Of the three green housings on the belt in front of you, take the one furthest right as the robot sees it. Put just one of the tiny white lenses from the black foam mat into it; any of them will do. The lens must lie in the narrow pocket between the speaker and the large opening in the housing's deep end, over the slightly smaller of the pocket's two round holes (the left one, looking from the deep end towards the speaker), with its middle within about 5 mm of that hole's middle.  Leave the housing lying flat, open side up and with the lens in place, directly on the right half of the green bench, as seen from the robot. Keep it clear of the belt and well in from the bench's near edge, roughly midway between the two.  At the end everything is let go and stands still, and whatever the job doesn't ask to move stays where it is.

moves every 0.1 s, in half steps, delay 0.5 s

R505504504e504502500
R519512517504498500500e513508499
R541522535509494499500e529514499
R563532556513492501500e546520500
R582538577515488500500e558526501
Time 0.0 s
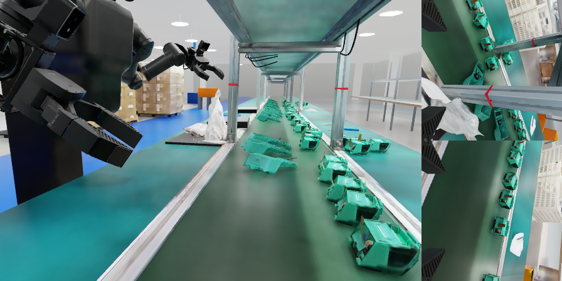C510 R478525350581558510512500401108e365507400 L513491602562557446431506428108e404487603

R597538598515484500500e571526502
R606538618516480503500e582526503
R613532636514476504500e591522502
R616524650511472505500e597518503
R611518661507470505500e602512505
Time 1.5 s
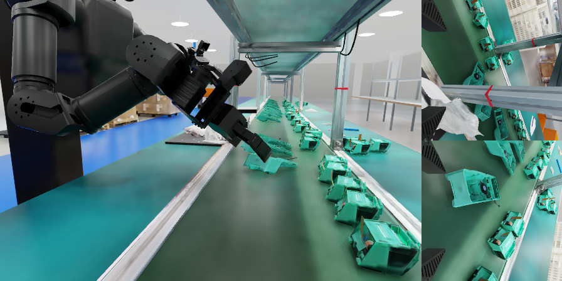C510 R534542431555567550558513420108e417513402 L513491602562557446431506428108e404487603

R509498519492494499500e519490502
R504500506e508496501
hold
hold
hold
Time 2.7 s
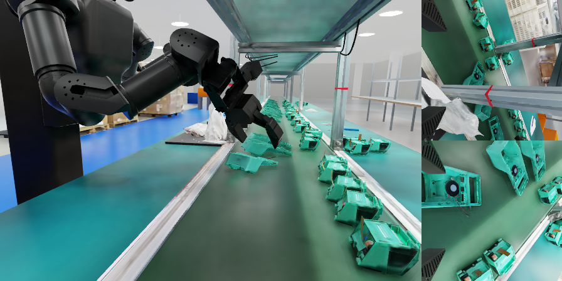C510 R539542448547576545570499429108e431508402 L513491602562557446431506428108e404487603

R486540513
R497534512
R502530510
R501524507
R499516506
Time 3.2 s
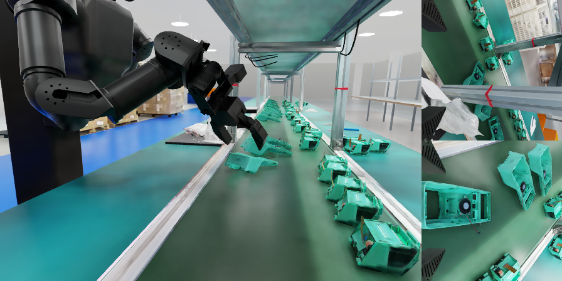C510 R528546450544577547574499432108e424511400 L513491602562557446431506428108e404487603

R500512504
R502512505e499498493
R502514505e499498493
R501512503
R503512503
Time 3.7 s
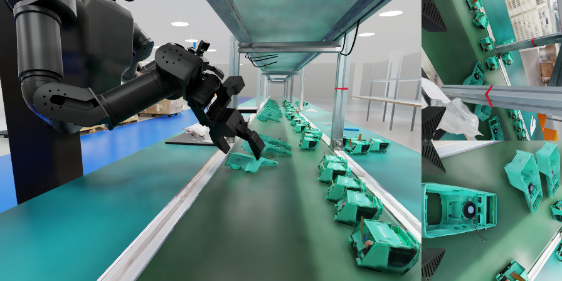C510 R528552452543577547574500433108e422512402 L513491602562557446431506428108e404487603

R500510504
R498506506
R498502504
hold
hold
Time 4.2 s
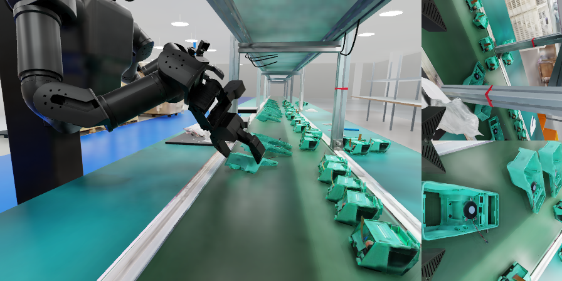C510 R529555453544577547574499432108e422512402 L513491602562557446431506428108e404487603

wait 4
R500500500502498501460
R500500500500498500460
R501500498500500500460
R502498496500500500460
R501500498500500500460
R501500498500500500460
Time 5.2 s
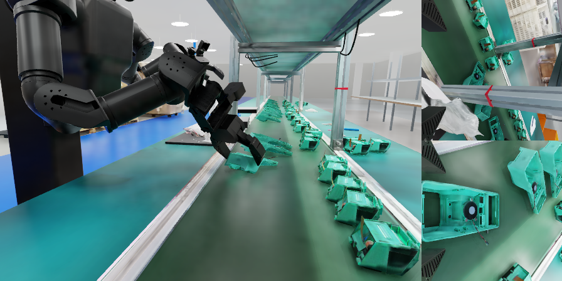C510 R529556454543577548574500433104e421512402 L513491602562557446431506428108e404487603

R501498498500500500460
hold
hold
R489486500
R479472498500498500490
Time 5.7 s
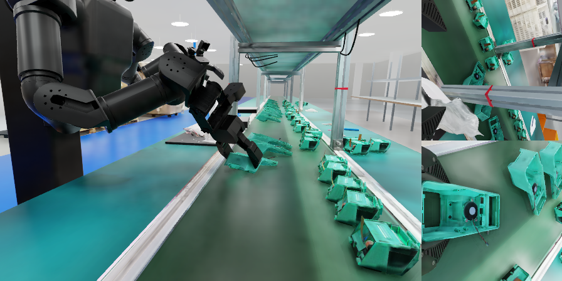C510 R529556454543577548574500433080e421512401 L513491602562557446431506428108e404487603

R459454495501492498490
R441448490501488498490
R432458486500484500490
R429472487500482500490
R434480487498484499490
R431488488498480499490
R427494488500474500490
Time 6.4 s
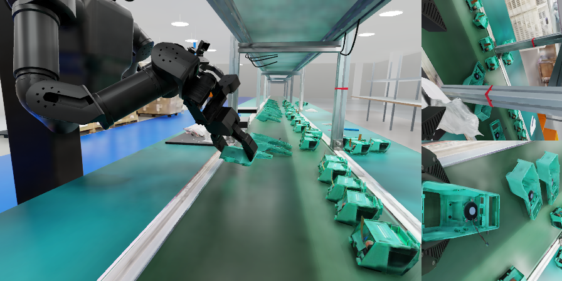C510 R521548452541576550578500437080e418511397 L513491602562557446431506428108e404487603

R428502486500476500490
R428504484500476500490
R425506487499472502490
R428508484497474501490
R428508486500474500490
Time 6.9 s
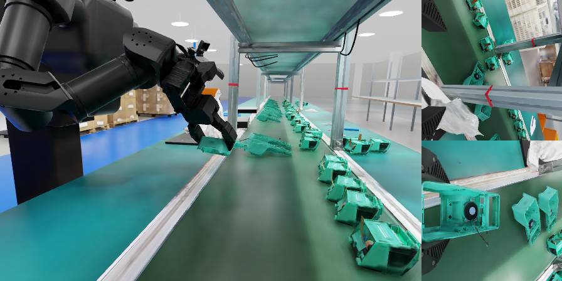C510 R504542450531576557588500452080e408506385 L513491602562557446431506428108e404487603

R423508486499474502490
R426510485499476502490
R427514488500478500490
R428520486499480502490
R433520489499484502490
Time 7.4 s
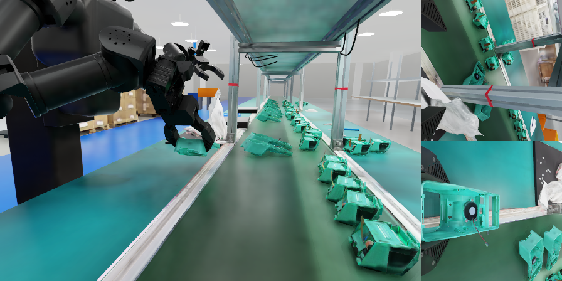C510 R486543447517576563597499474080e395499375 L513491602562557446431506428108e404487603

R461512494499492502490
R469514495499494502490
R471516496
R469520495502496501490
R473518497
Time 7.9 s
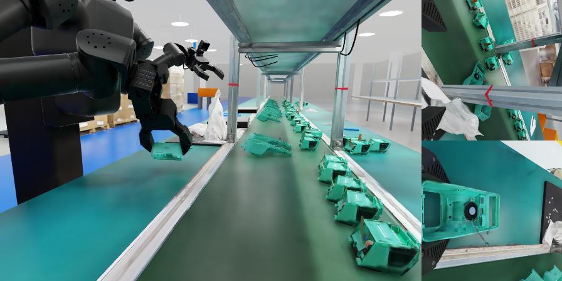C510 R469546443505577564600499493080e385492369 L513491602562557446431506428108e404487603

R480516496500498500490
R487508499
R492508499
R494510499
R492512499
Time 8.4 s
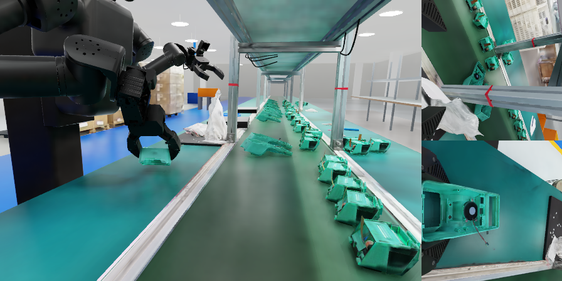C510 R463549442502576565600500497080e380488368 L513491602562557446431506428108e404487603

R492512499
R492512499
R494510499
R496506500
hold
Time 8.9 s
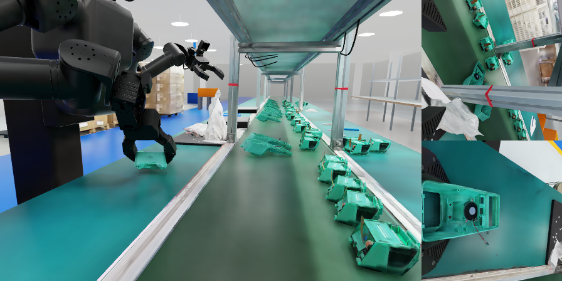C510 R460551442502576565600500497080e377487368 L513491602562557446431506428108e404487603

hold
hold
hold
R500500500500498500529
R500500500500498500529
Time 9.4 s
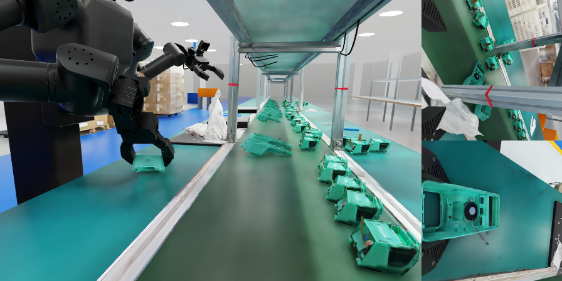C510 R459553442502576565600500497080e377487368 L513491602562557446431506428108e404487603

R500500500499500502526
R497502501499500502514
hold
hold
hold
hold
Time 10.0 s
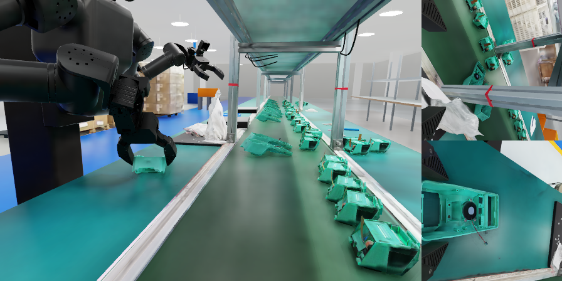C510 R459553441502577564600500497104e377487368 L513491602562557446431506428108e404487603

R500484489
R500470480
R504454460
R503446447
R512440427
R513438414
R519438399
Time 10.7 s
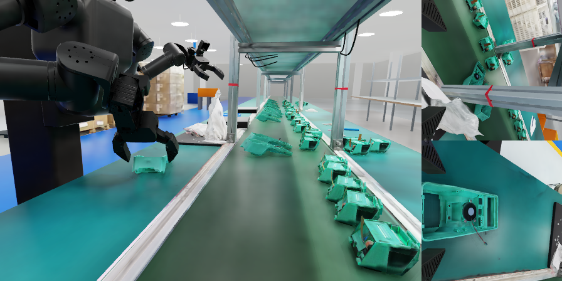C510 R459550440501576564600500498108e376485367 L513491602562557446431506428108e404487603

R522438394
R523440397
R523442401
R521448415e511464479
R519456430e512458477
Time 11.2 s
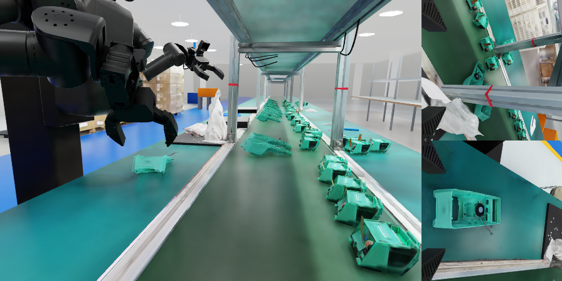C510 R461535422500576565600501499108e374478364 L513491602562557446431506428108e404487603

R507480459
R502496486
hold
hold
hold
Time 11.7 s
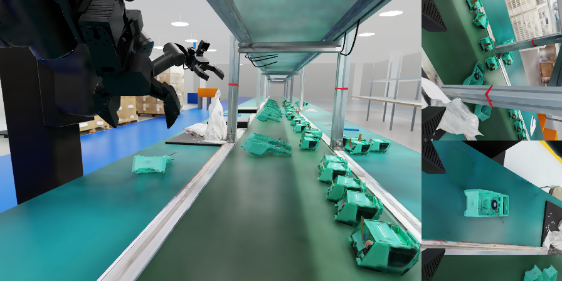C510 R465521400501577564600500498108e376474361 L513491602562557446431506428108e404487603

L496508498506502501500e494496499
L485528494521506502500e478488499
L467554486541516507500e457474499
L446574474554526510500e440458498
L427586462564538514500e427442497
L408590450567548516500e424426495
L394586437563558516500e425414492
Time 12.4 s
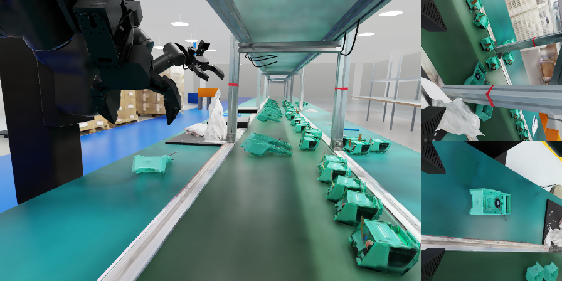C510 R466521398501577564600500498108e376471360 L512493602561561449430510429108e401484603

L382578430555564519500e435408489
L379566428546564520500e448406489
L387550434533558519500e460414487
L406536446521546516500e474430491
L440522468512528512500e487456494
